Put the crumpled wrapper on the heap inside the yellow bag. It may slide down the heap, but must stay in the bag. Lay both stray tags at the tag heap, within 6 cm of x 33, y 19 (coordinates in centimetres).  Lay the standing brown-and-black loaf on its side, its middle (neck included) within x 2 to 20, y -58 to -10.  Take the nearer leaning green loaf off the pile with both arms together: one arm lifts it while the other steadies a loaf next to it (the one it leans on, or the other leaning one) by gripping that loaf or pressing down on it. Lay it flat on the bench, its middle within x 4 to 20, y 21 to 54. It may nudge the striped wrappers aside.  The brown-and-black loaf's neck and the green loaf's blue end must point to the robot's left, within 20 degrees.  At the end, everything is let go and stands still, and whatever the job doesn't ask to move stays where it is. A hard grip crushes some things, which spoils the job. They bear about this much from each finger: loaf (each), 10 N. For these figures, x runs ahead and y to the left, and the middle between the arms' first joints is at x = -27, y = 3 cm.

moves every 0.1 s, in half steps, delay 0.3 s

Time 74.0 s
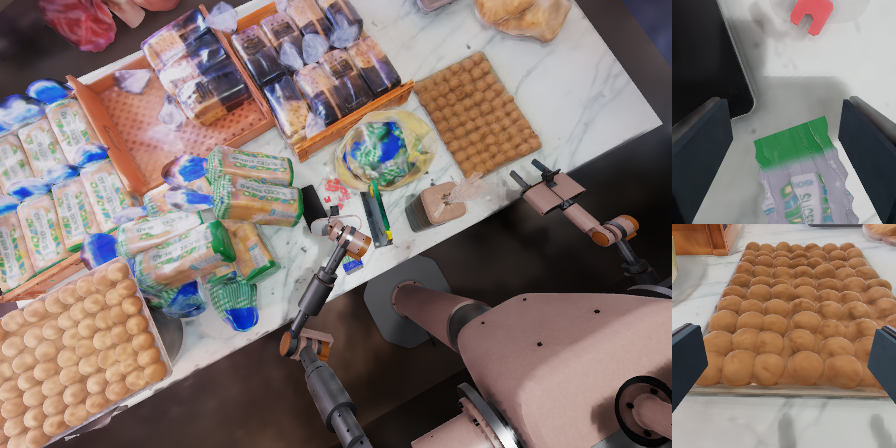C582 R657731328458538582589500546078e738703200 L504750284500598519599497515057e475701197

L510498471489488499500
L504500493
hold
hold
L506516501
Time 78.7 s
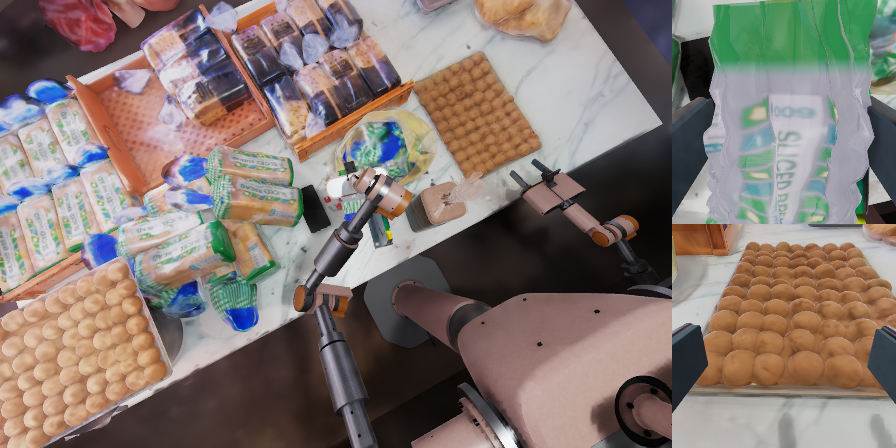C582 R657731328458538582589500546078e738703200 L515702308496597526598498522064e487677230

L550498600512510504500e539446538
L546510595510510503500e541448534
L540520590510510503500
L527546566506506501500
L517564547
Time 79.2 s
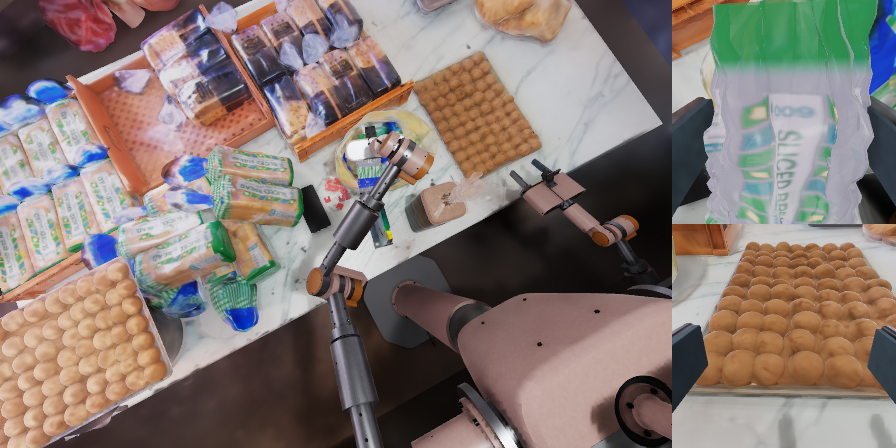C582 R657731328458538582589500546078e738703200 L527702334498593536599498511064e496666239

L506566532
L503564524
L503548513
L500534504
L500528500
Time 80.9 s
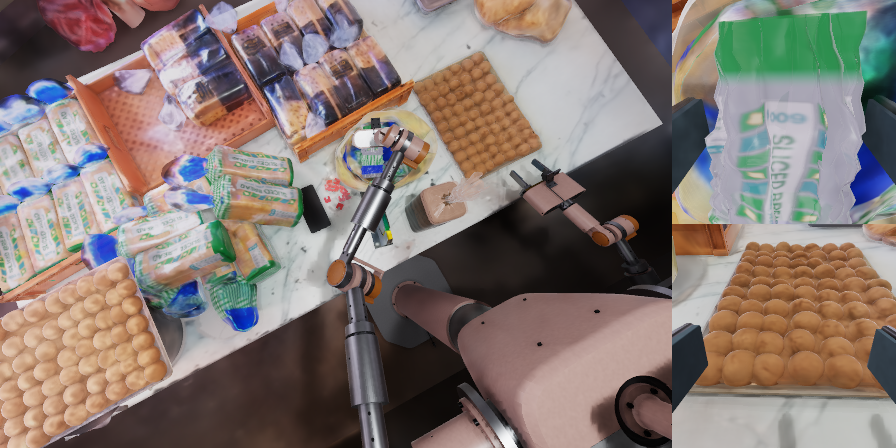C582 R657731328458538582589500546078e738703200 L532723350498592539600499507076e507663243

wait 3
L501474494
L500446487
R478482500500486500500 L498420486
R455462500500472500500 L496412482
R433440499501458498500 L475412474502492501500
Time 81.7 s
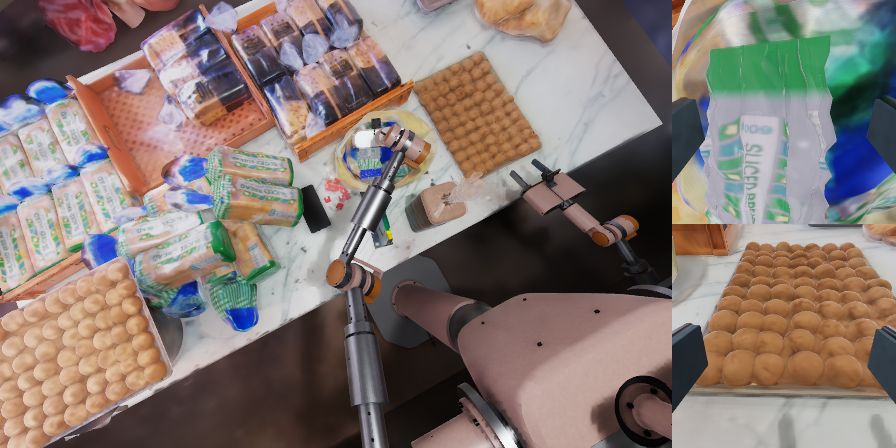C582 R657731328458538582589500546078e740703203 L533720349498592539600499507079e506663243

R420430499502450496500e598480673 L456418467504484502500
R416424498504444497500 L426444460505476503500
R416424498503444499500 L408466455507468504500
R420424490502446496500e537450687 L397480452506466505500e448532469
R421424482502446496500e505460662 L397482452504466505500
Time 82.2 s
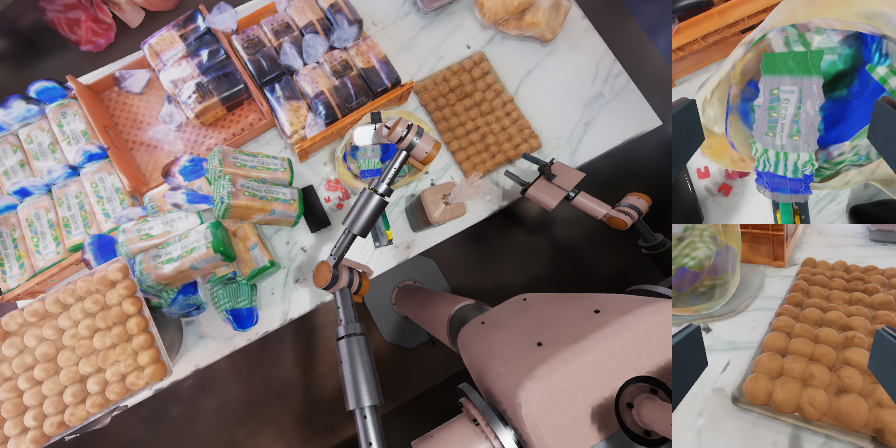C582 R642719327434539564570501571078e756700229 L528700342495592540599499515079e498659242

R423422470500446500500 L398484453505464503500
R428424461500448500500 L398484453507466504500
R432424448500448500494 L397484452506466505500
R434424440500448500494 L395484451504466505500
R438424432499450502493 L396488454505466503500
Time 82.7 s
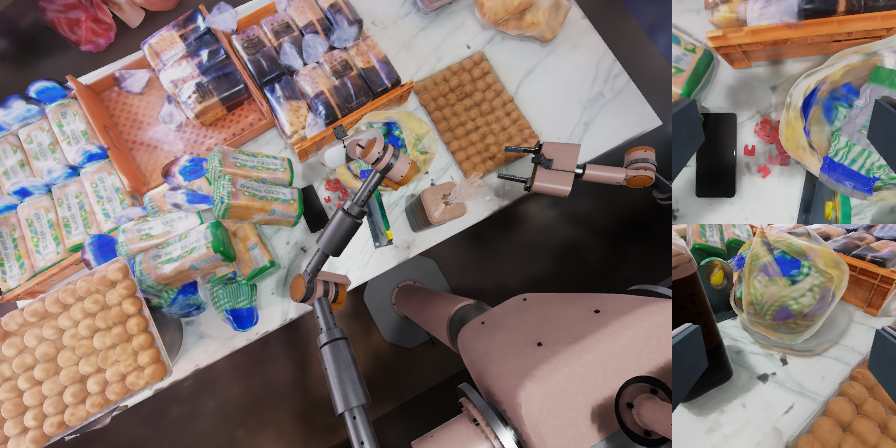C582 R622700321412540526528499596078e761691271 L502694330479589541589500545079e485665235

R440426429499452502495 L395492455505466503500
R450438439499460502500 L392496456504468505500
R458448450502466501500e410514557 L391498458504468505500
R476472472502482501500e444510530 L390502460504468505495e476516472
R490488493 L392506461503470504495e478516473
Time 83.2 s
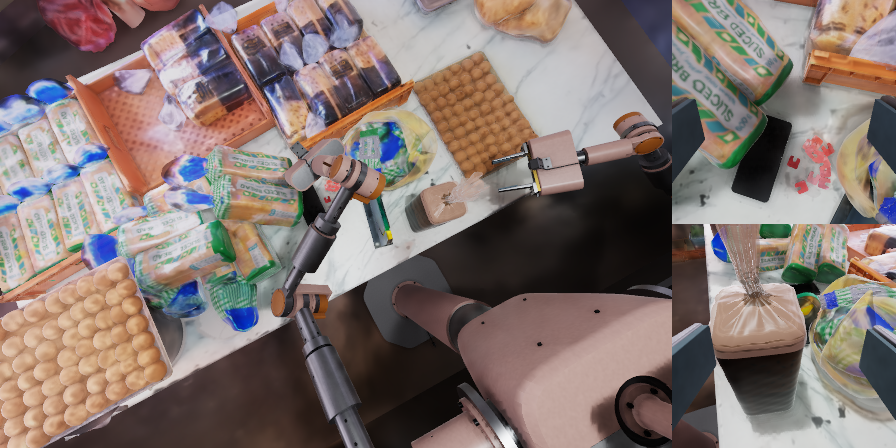C582 R607683304410541485484500599070e743694293 L476691318465586536571500570079e474668227

L393512463503470504491
L389514466503472504492
L390518469502474505491
L390520469500474504493
L389522470500474504492
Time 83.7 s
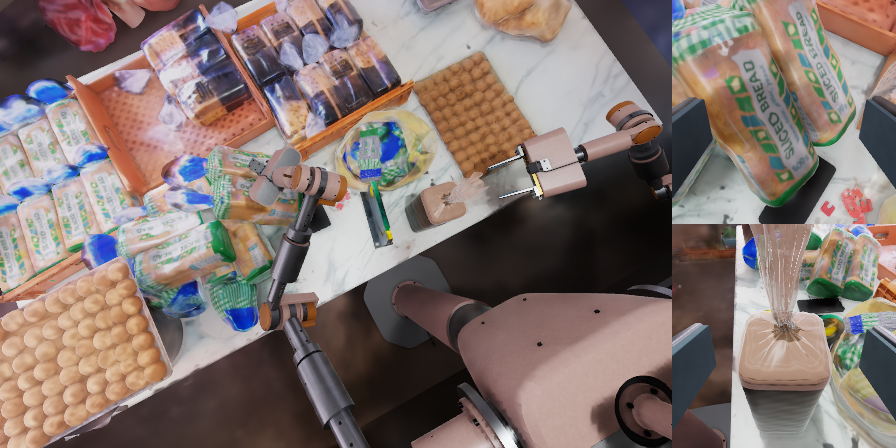C582 R602678299412540476473498596070e733695300 L449692309453584528550499587070e467671220

L389522470501474503493
L392522470501474503491
L392520470502474505493e490496493
L407518475502478505494e495496497
L427516481501482503495
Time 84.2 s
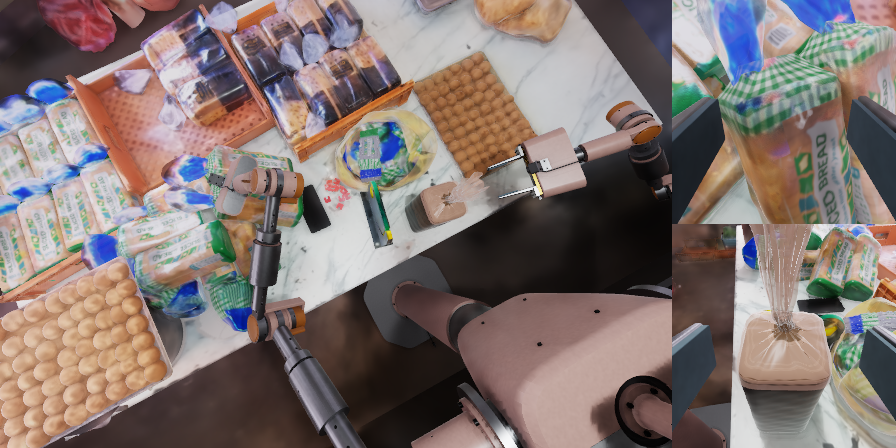C582 R602678299412540476473498596070e733695300 L422698302445582517529500596057e461670215

L461508489500490500500
L487500495
hold
hold
hold
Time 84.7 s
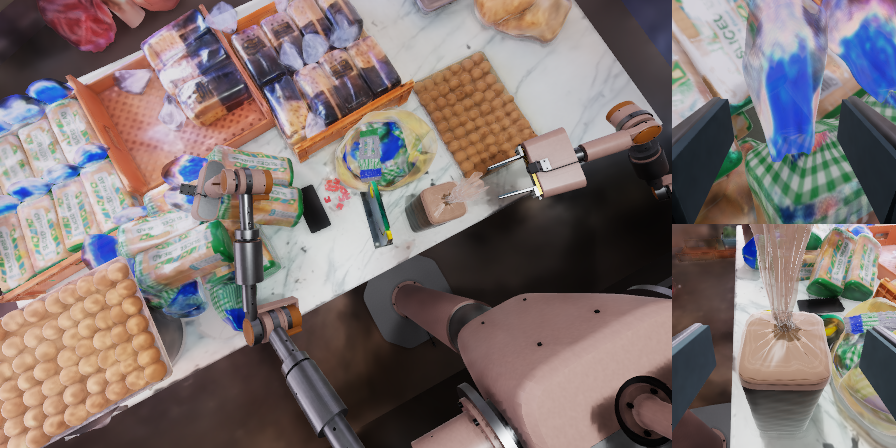C582 R602678299412540476473498596070e732696300 L404702297441580509514500599050e459668214

hold
R481510493
R462520487
R445526481
R439530478
R441528479500498500495
R445526481498498499495
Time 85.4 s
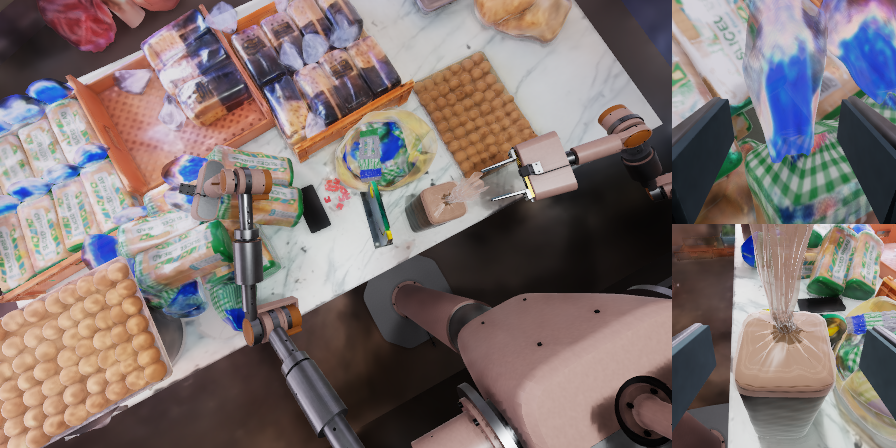C582 R598681298412541476473498596070e729697300 L404702297441580509514500599049e459668214

R452522484498500499494
R456520484500500500494e458522490
R458518485500500500494e461522489
R460516486499500502494
R478510491499500502494
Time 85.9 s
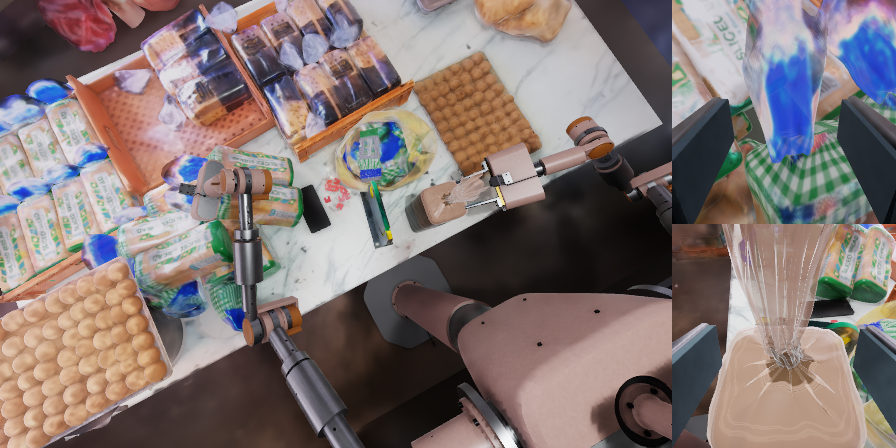C582 R584687294412541475473499596063e718702300 L404702297441580509514500599049e459668214

R493504496500500500494
R498502499500500500494
R500500500500500500494
R500500500500500500494
hold
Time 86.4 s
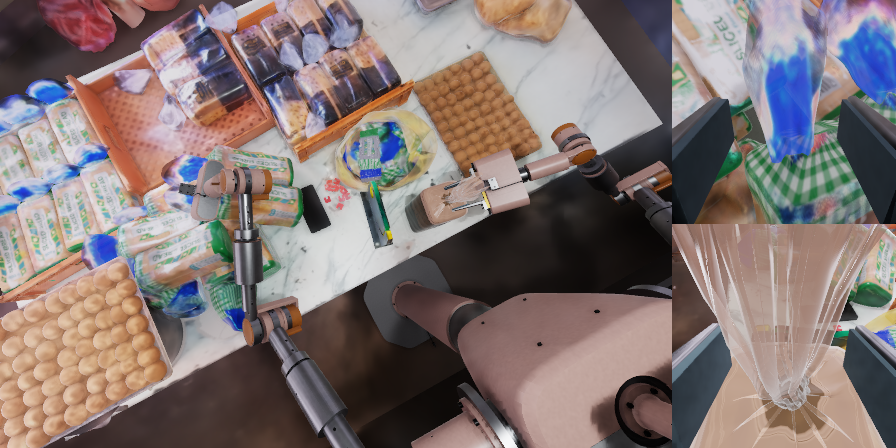C582 R578690292412540475473499596054e712705299 L404701297441580509514499599049e459668214

hold
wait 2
R500500500500500500495
R500500500500500500495
R500500500500500500494
R500500500500500500494
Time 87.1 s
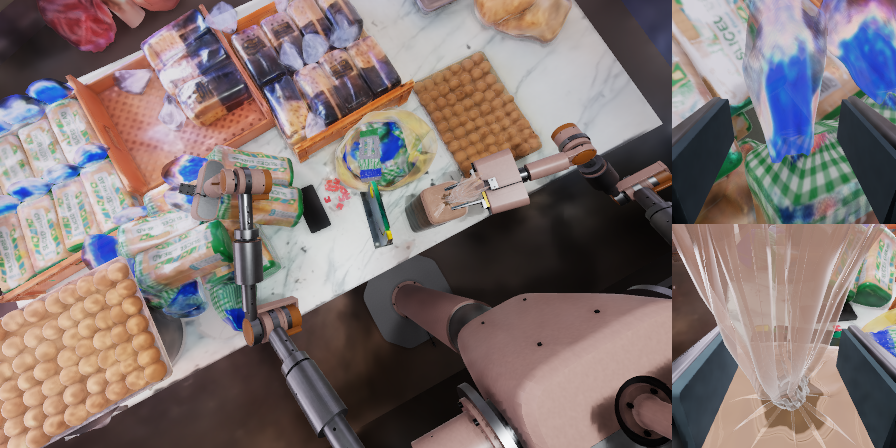C582 R578690292412540475473499596047e712705299 L404701297441580509514499599049e459668214

R500500500500500500494
R500500500500500500494
R500500500500500500494
R500500500500500500494
R500500500500500500494
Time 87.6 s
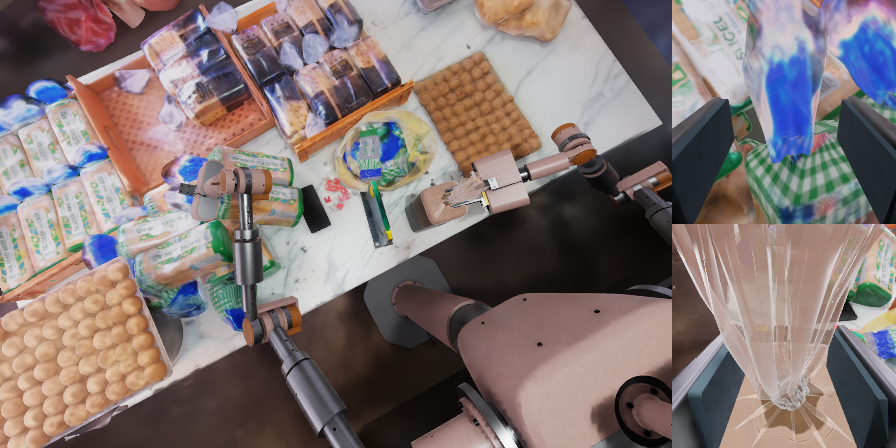C582 R578690292412540475473499596037e712705299 L404701297441580509514499599049e459668214

R500500500500500500494
R500500500500500500494
R500500500500500500494
R500500500500500500495
hold
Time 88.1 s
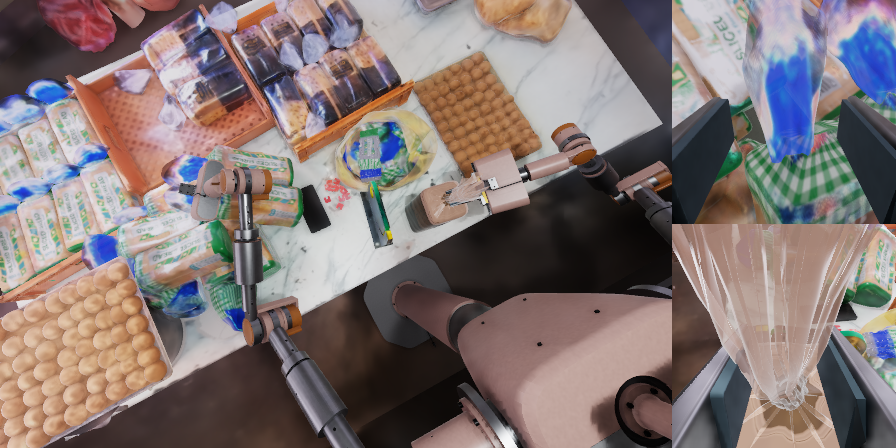C582 R578690292412540476473498596028e712705299 L404701297441580509514499599049e459668214

hold
R500500500500500500507
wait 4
R502480501
R504460502
R527454505500496500500
R551456506502492501500
R574474509500488500500
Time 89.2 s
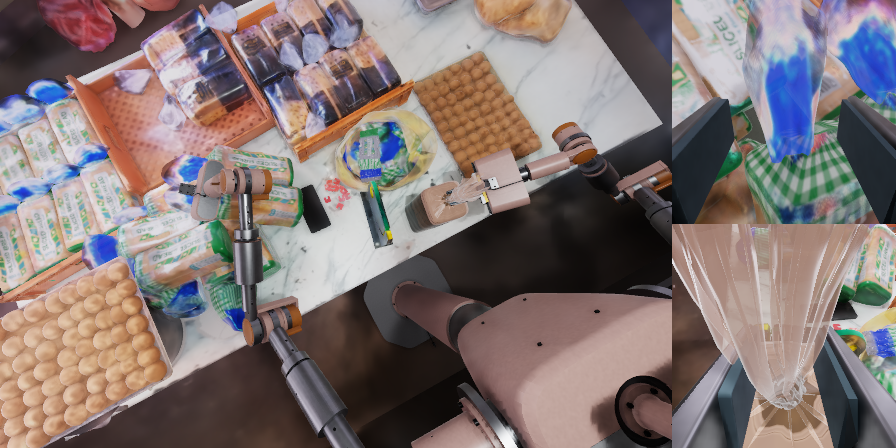C582 R579689292412541475473500596025e713704299 L404701297441580509514499599049e459668214

R588488509499486502500
R593494511499486502500
R593496511500488500500
R592496518498490499500e564490472
R594498523497492501500e563490469
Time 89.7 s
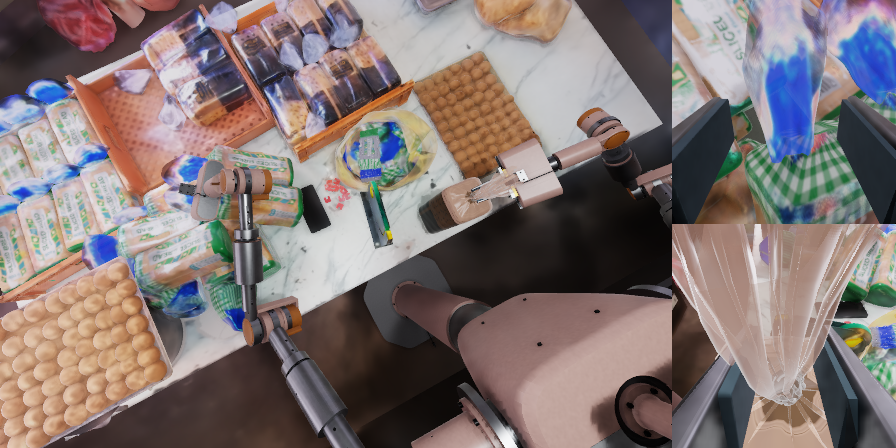C582 R595683292416542466462499593025e722700301 L404701297441580509514499599049e459668214

R594498532497494501500
R595500539
R592502545
R591502546
R593502547
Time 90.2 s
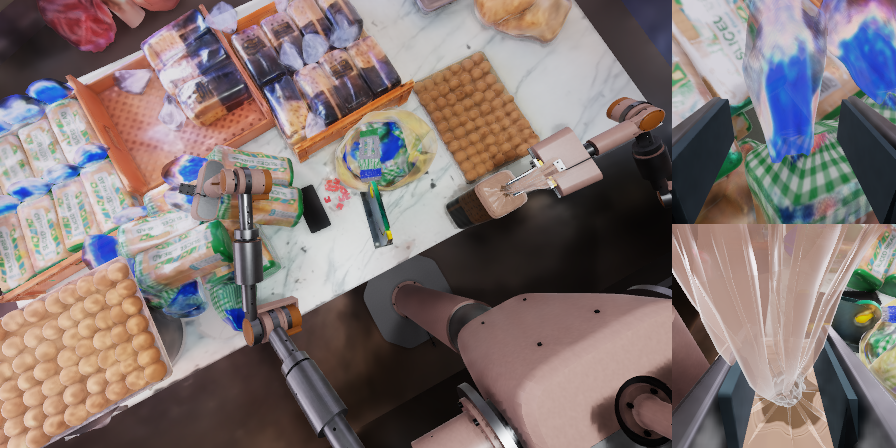C582 R619683297419541458454500589025e739696294 L404701297441580509514499599049e459668214

R592502549
R592504549e538480474
R592502549e531482478
R590502548
R590502548
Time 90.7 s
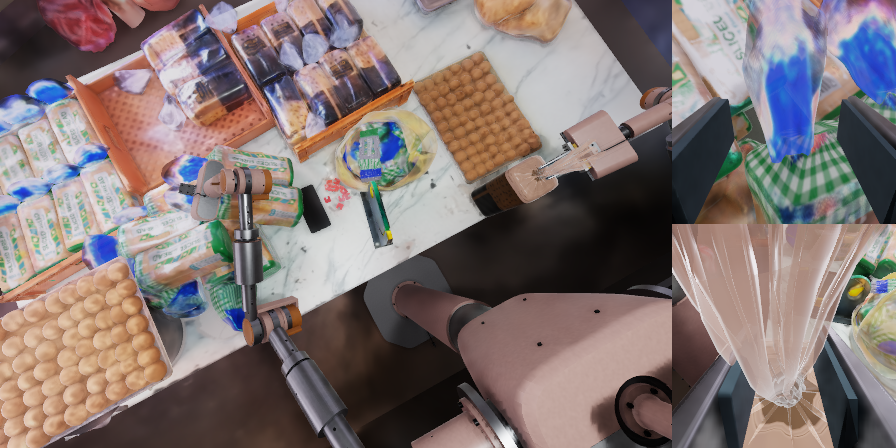C582 R642685309419542458454500589025e754688288 L404701297441580509514499599049e459668214

R578502540
R566500534
R536498518
R512496508
R501496503
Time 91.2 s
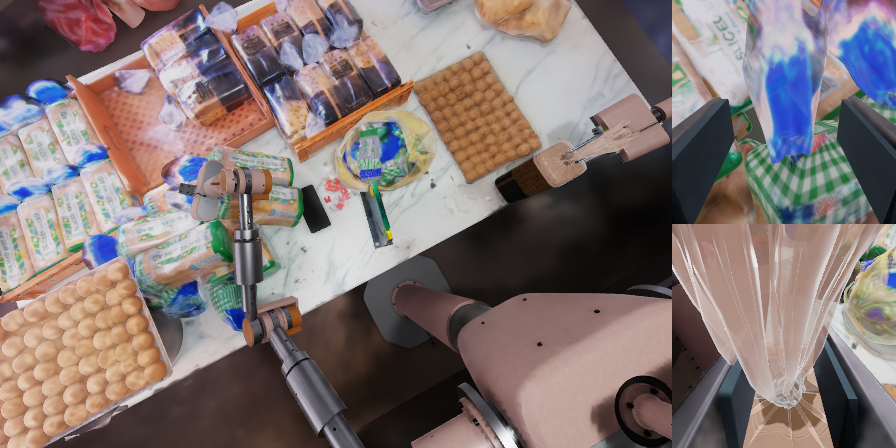C582 R664686320419542458454500589025e761683284 L404701297441580509514499599049e459668214

R500496500
R498496499
R498496499
hold
hold
hold
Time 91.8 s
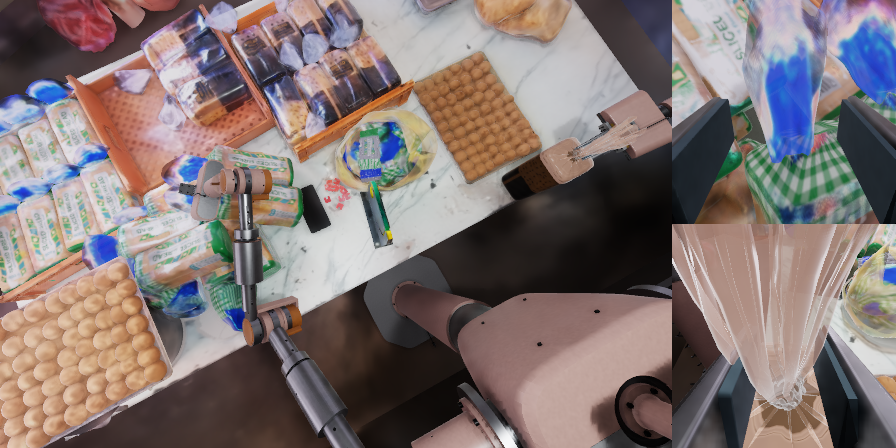C582 R667686322419542459455500589025e762682284 L404701297441580509514499599049e459668214

hold
R502516501
R504532502
R471526485507500486500
R439510469514500473500
R417502456518498469500
R410506452520498465500
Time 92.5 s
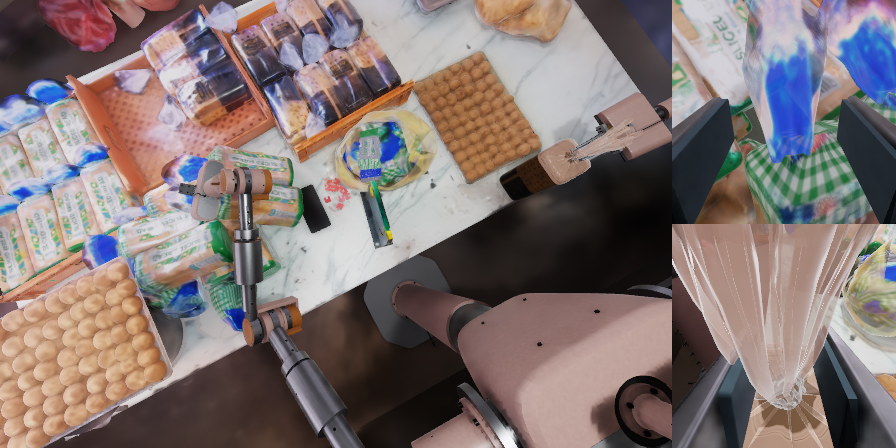C582 R666689321420543459455500589025e761682284 L404701297441580509514499599049e459668214

R406514450523496464500
R406518452523496464500e396520589
R406526455523496464500e377518592
R408534455523496464500
R413542455523496464500
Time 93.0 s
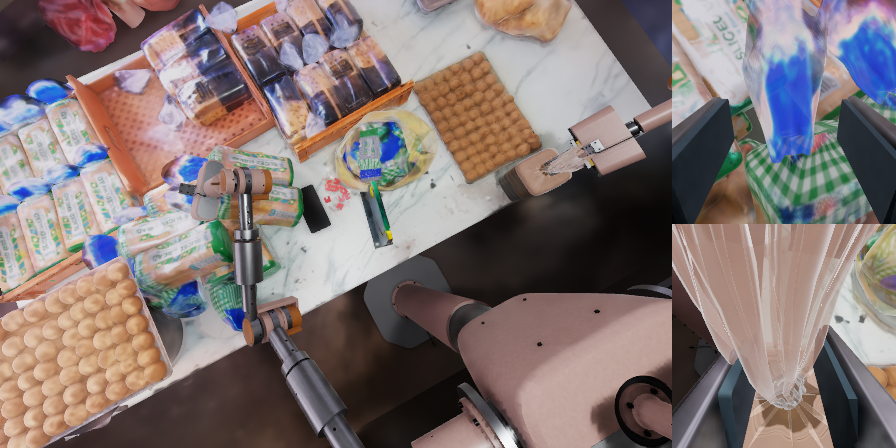C582 R645691311436570468456501590025e749683297 L404701297441580509514499599049e459668214

R414548456521496463500
R418558458521494463500e324514541
R422564460521494463500e319520516
R424568459521496463500
R430574462519498463500
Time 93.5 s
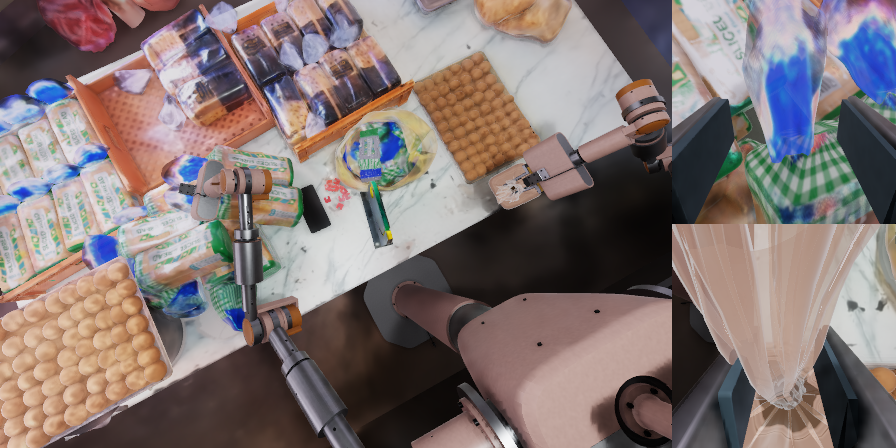C582 R623701300463591482456500590025e714685316 L404701297441580509514499599049e459668214

R439582466519498463500e363518466
R446586470519498463500e372528448
R455582470517498466500
R463578476516498468500
R472570484515500471500e428524443
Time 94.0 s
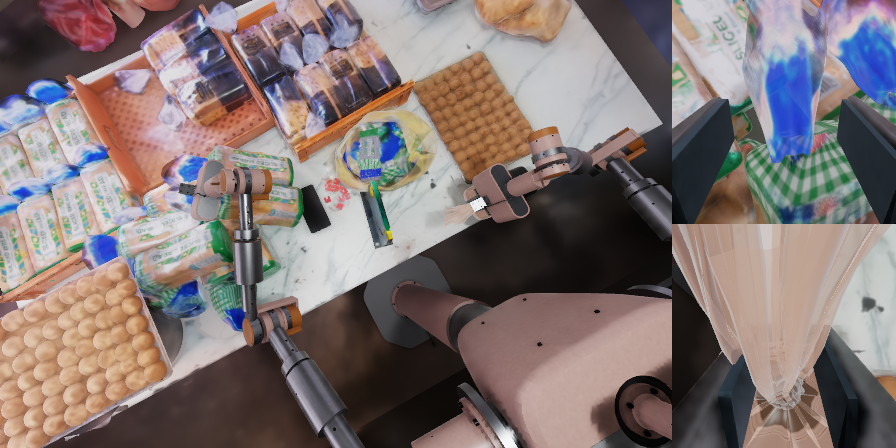C582 R605720292494600499455498589025e676689315 L404701297441580509514499599049e459668214

R480564487513500475500e441532436
R485558486509500478500
R488552489510500480500
R489546495509500482500e465520451
R493544496508500484500e470526444
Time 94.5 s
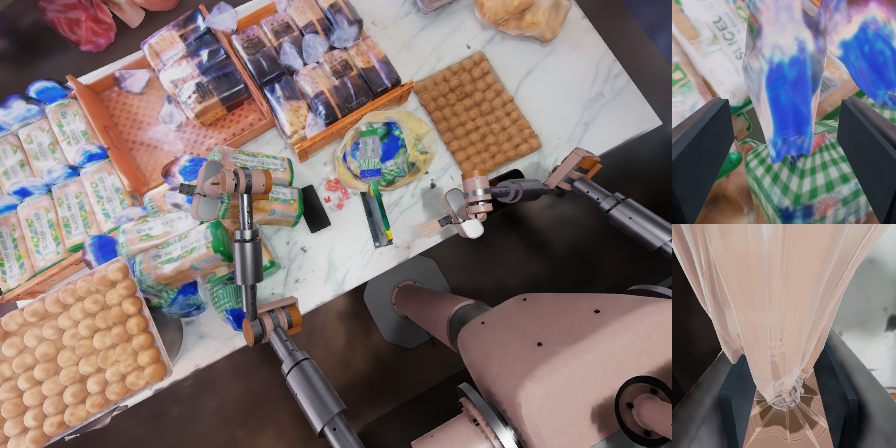C582 R597738287518598511453499588025e656694302 L404701297441580509514499599049e459668214

R493542492508502484500
R494542495508502484500
R497526496505502489500
R500508500e497512480
Re503512486
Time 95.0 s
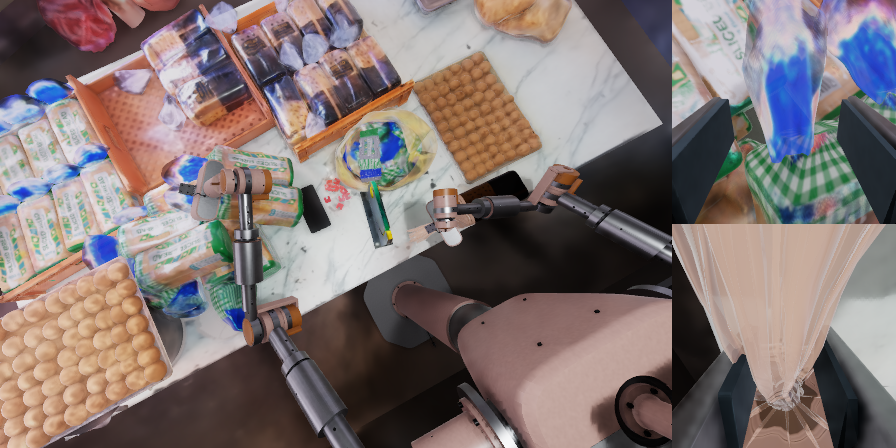C582 R594749286532593517453500588025e648697292 L404701297441580509514499599049e459668214

hold
hold
hold
R502500501502500501528 L496524500
R502500501500500500528 L493548501499498497500
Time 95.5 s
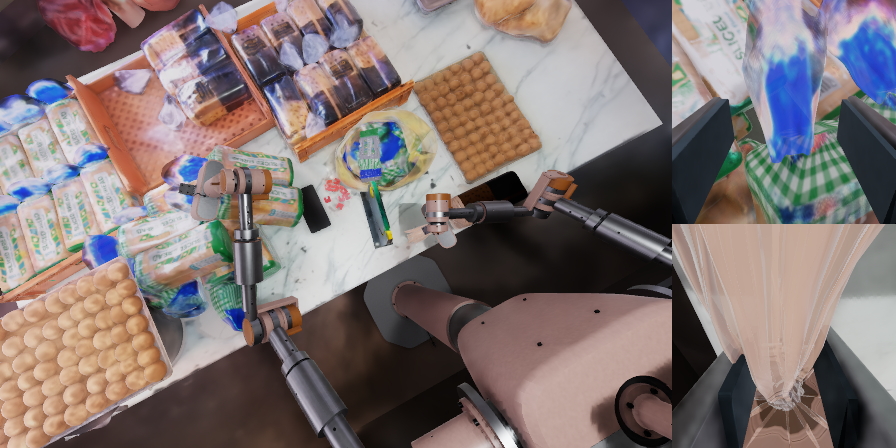C582 R594751286535592519454500589025e646698289 L404701297441580509514499599049e459668214

R500500500500500500511 L489564499498496495500
Re502514479 L488568501498494495500
R491478495e489508477 L486560502
R482456486 L481550502
R473434486 L478542500
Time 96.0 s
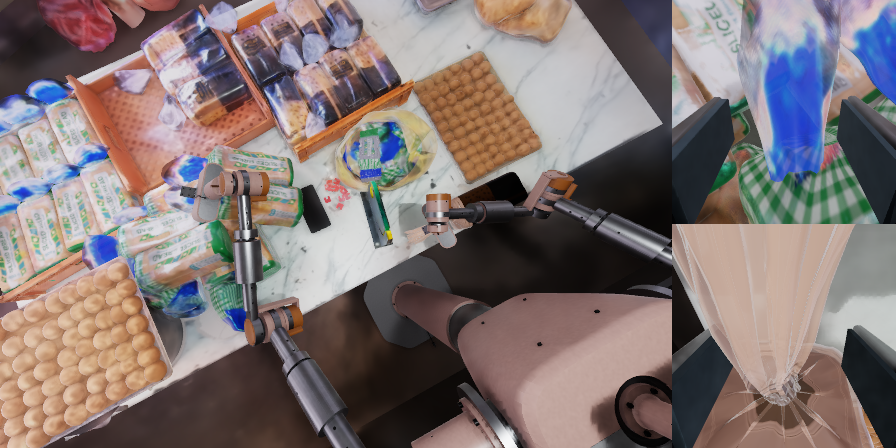C582 R594751286536591519454499589053e645698288 L401710297442581507512499599049e460670213

R469424486 L478538500
R471428487 L487520500
R474438489 L496506500
R485466495
R494488504
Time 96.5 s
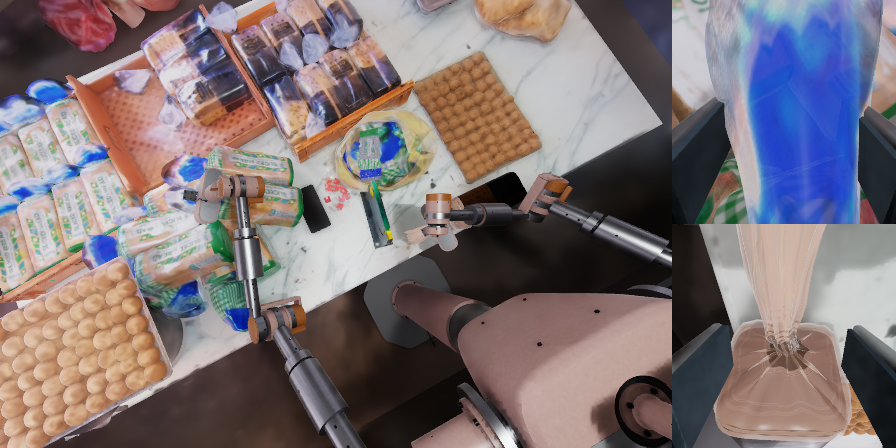C582 R589738283536591519454500589053e639695286 L396722297443582506511500599049e461671214

hold
hold
hold
hold
L501500503501500498495
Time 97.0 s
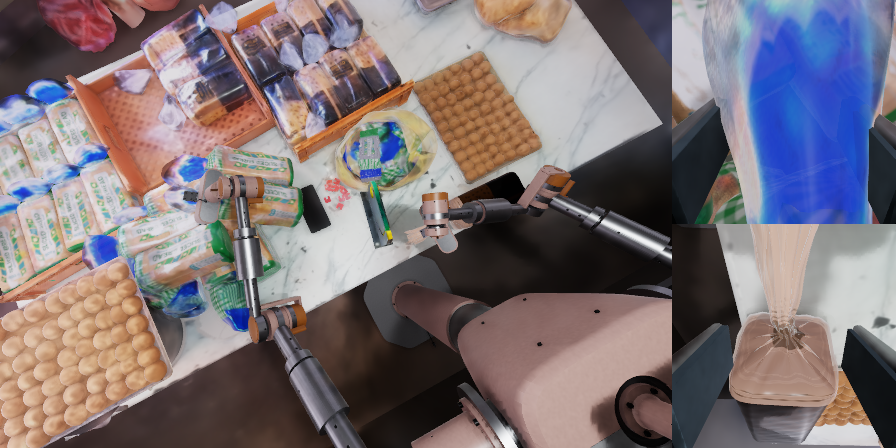C582 R587732281536591519454500589053e635688289 L396722297443582506511500599049e461671214

L502500505501498498495
L500500504500498500494
L501500503500500500494
L500500500500500500494
L500500500500500500494
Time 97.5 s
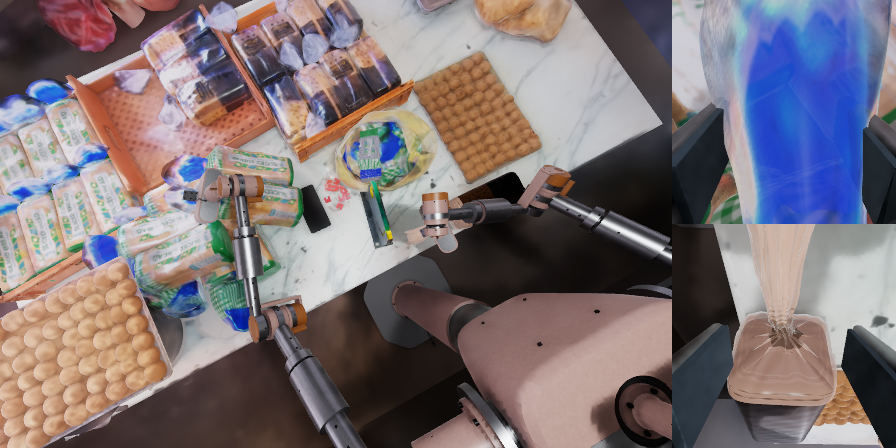C582 R587732281536591519454499589053e635688289 L396722298444582506510500600045e462671215

L500500500500500500494
L500500500500500500494
L500500500500500500494
L500500500500500500494
L500500500500500500494
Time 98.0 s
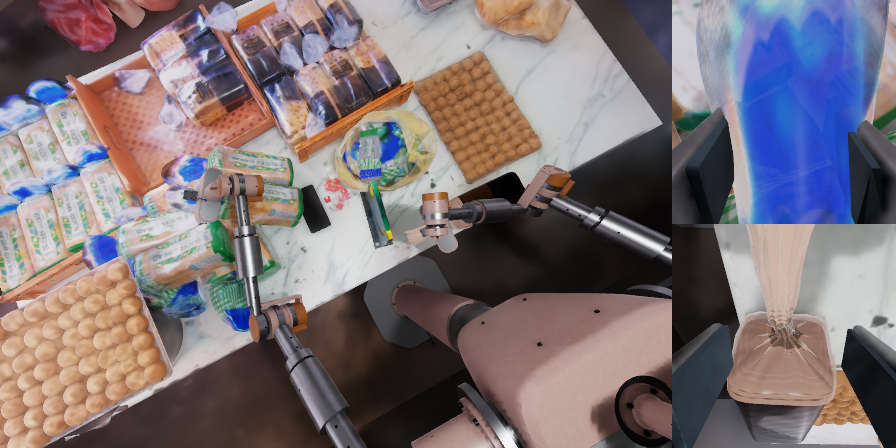C582 R586732282536591519454499589053e635688289 L396722298444582506510500600035e462670215

L500500500500500500494
L500500500500500500494
hold
hold
hold
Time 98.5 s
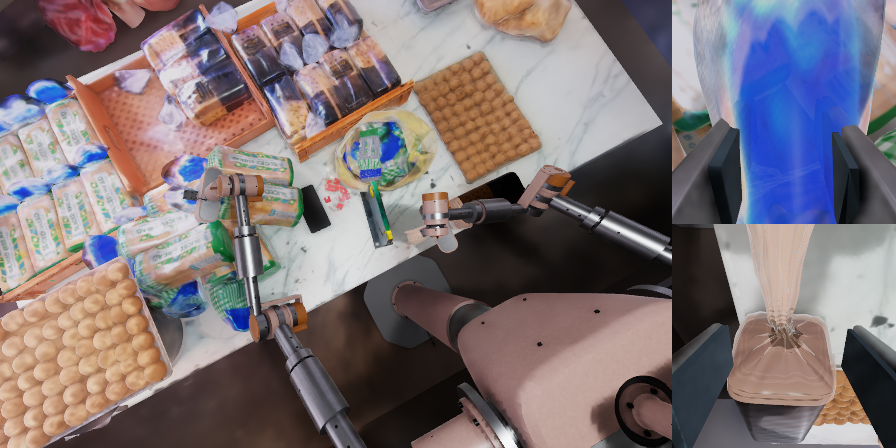C582 R586732282536591519454499589053e635688289 L396722298444582506510499600026e462670215

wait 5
R493488501498502513500 L514476498
R486476502496506525500 L529452497
R478462504492510538500 L543436499
R470454505490512546500 L550428499
R470450507491514549504e541528507 L557428498
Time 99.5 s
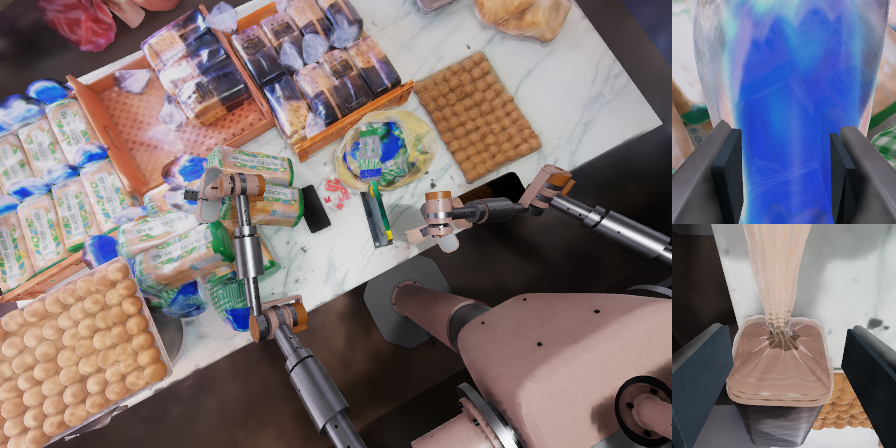C582 R585730282531593518455497589053e636689290 L398719298444582505509499600025e462670215

R470448507492514550500e541532503 L562430498503504499500
R469448504492514552500 L566434498505504496500
R469448504490512551500 L569438497505504496500
R470448505490512551500 L573444497505502496500
R471448508490514551500 L575446498507502495500
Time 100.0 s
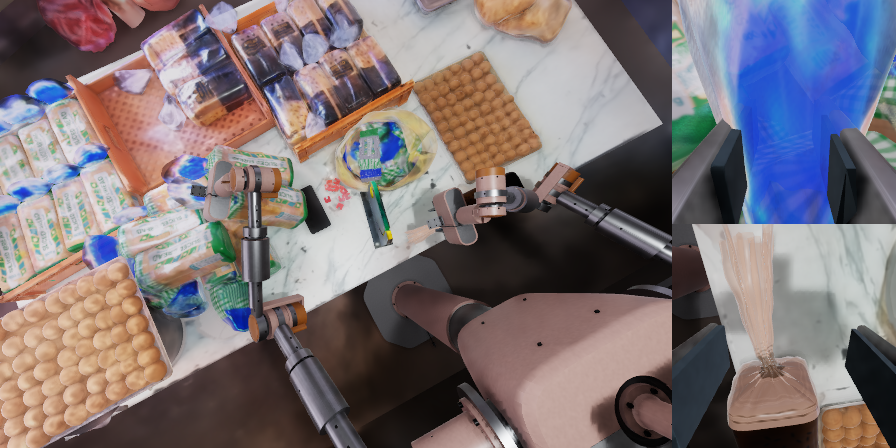C582 R577718283491599510469488594057e646695292 L412703296445583506510499600025e462670215

R471448508491514549506e556532500 L580452498507504495500
R472448506491514549506e558532496 L581456496506504496500
R472448506492514550500 L585462496506504496500
R472448506491514549500 L587466497507504495500e539514524
R472448506491514549500 L589472498505504494500e545516527
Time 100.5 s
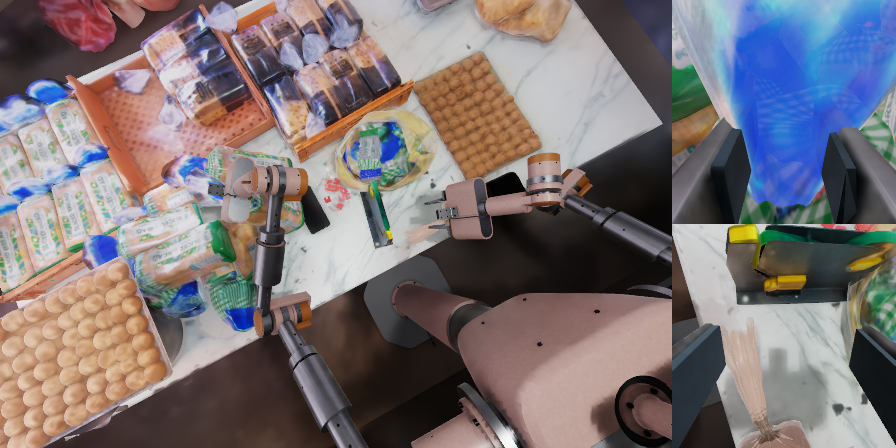C582 R569704284449586505486486598062e658704291 L431690294449585510511495599025e465671218

R474448507491514549500 L591476497505502494500
R475450505491514549505 L587482497507502495500
R475452505491514549505 L581486496506504496500
R479462505491512540500e548532441 L571492498504504497500
R483470503493508532500e536522451 L564496497504502497500
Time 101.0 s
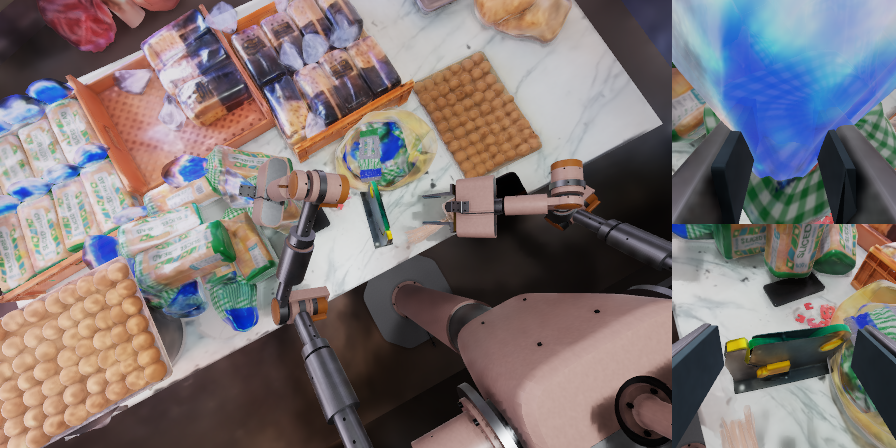C582 R561689285417555508503491600064e671714281 L453683292453587515513490599025e474674223

R491486500496504516500 L557500498
L552500500
L546502499
L541502499e507500504
L539502498e503498504
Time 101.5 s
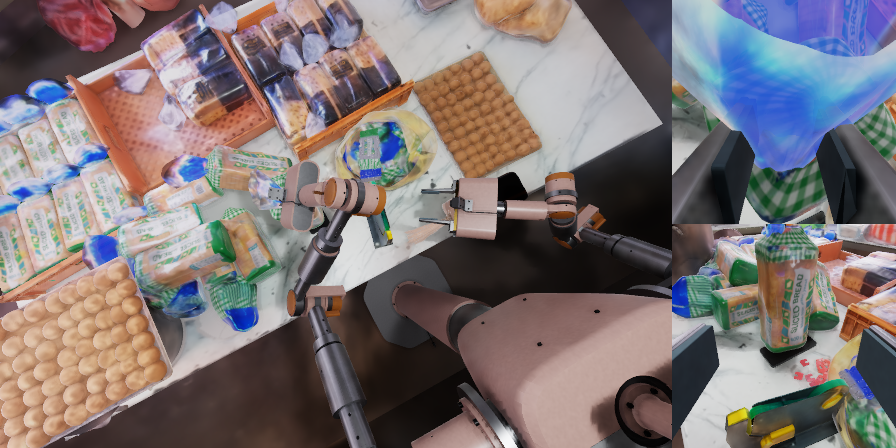C582 R557681286405530512512499599067e681721269 L469682291455588518514488598025e482677227

L537502499
L522500500
L508500502
hold
hold
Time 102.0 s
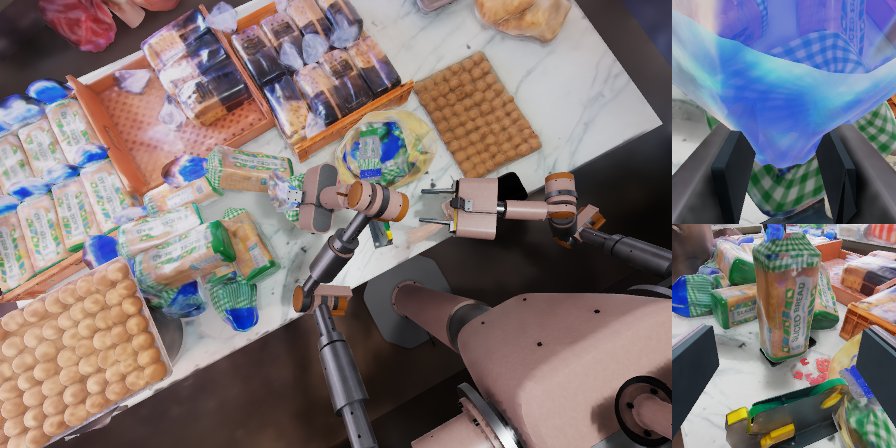C582 R557681286405530512512499599067e681721269 L479683290455588518514488598025e485677229

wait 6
L500504500
L505506498
L512506499
L514506498e488496496
L514506498e486494497
L514504498
L510504498
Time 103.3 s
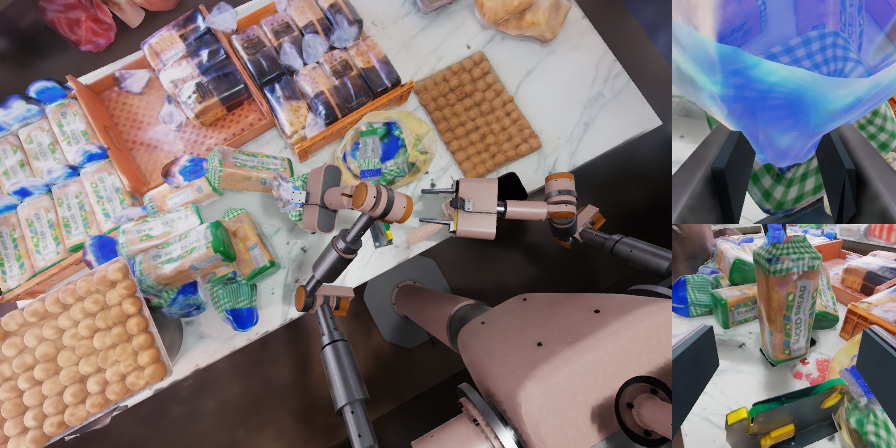C582 R557681286405530512512499599067e681721269 L481684290455588518514487598025e486678229

L510504498
L510506498
L507506499e486494497
L505506498e482492495
L505504498
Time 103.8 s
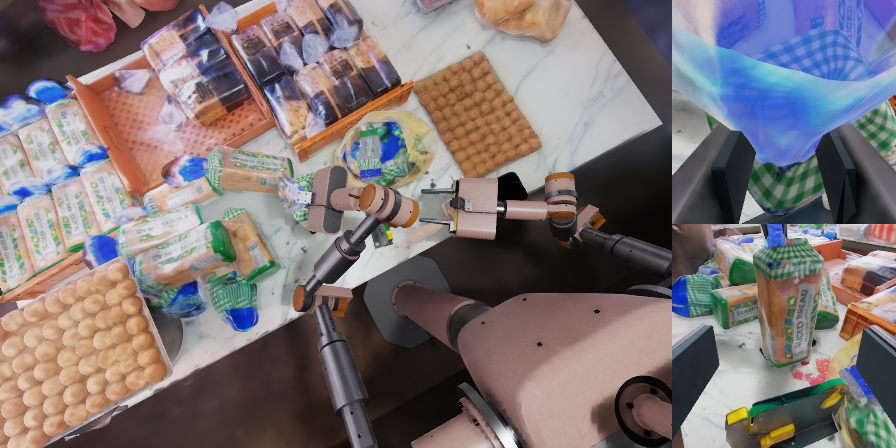C582 R557681286405530512512499599067e681721269 L484684290455587519514486598025e485677229

L507502499
L507502499
L505504498
L505504498e486494497
L505504498e486490497
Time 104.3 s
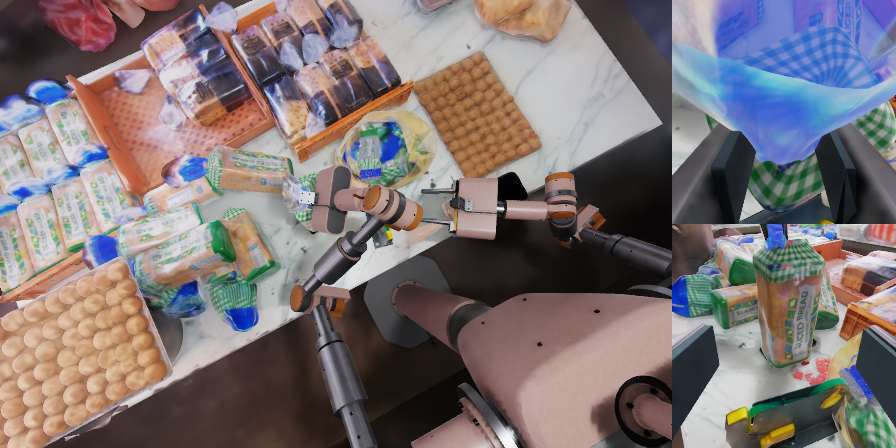C582 R557681286405530512512499599067e681721269 L485684290455587519514486598025e484676229

L505502498
L505502498
L505502498
L505502498
L505504498e489494499
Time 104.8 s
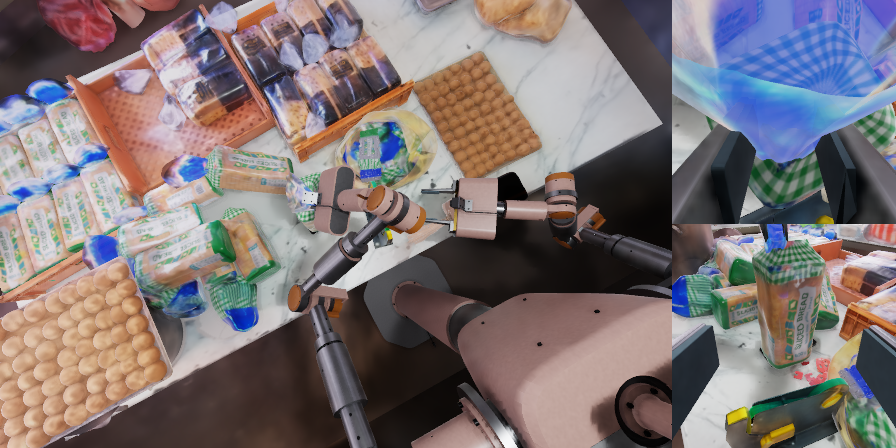C582 R557681286405530512512499599067e681721269 L487684290455587519514486598025e483675229

L505504498e487492498
L505502498
L505502498
hold
hold
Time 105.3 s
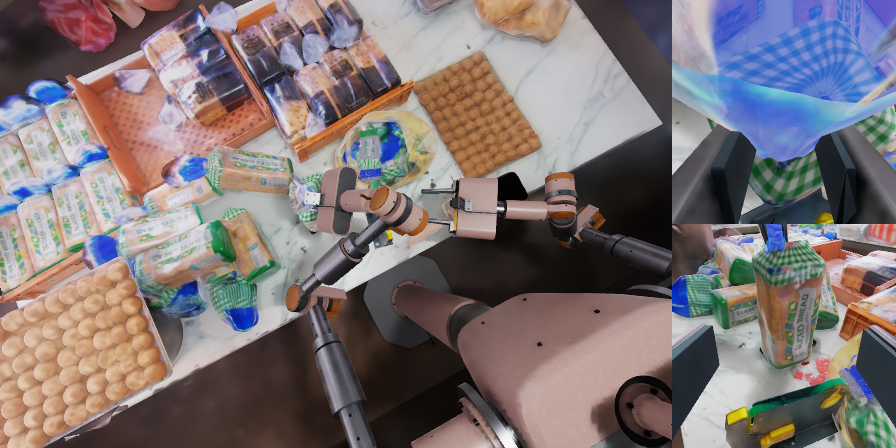C582 R557681286405530512512499599067e681721269 L488684290455587519514486598025e482674229

hold
hold
L500500500
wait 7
L494488499
L488478501
L474486502
L462494503
L472508502
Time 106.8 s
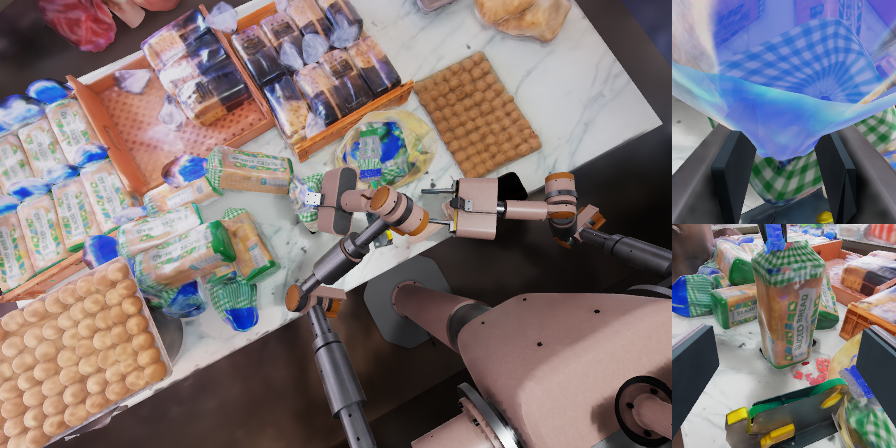C582 R557681286405530512512499599067e681721269 L488684289455588518515487598025e482673229

L488516501
L503514499
L510506498
L509502500
L504502500e494494499
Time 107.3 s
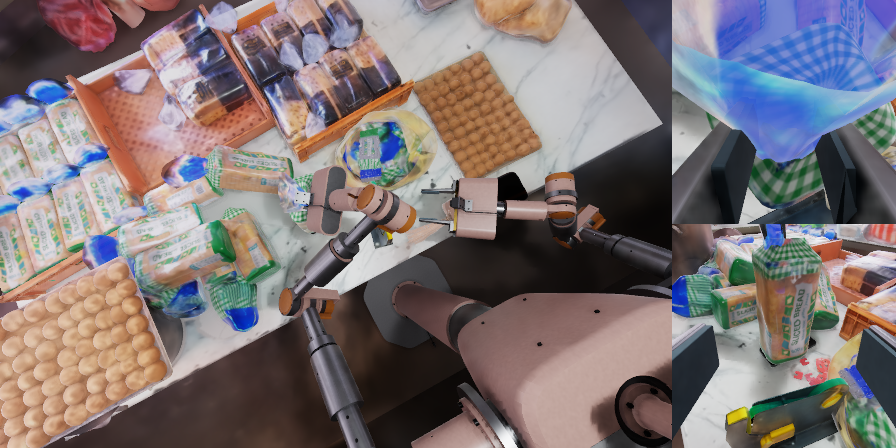C582 R557681286405530512512499599067e681721269 L483684290455587518515487598025e478673228

Le492494498
hold
hold
hold
L499500502502500501540
